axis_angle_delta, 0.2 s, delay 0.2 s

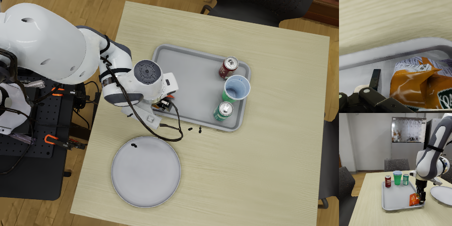R 504 76 27, -1 0 -100, -93 38 0, 87. Camera 575 -156 985, -1 20 -98, 100 7 1

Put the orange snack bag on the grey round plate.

position: 0.1 -0.1 0.1; rotation: 0.78 -0.50 -0.38 0.1; gripper: 8.7
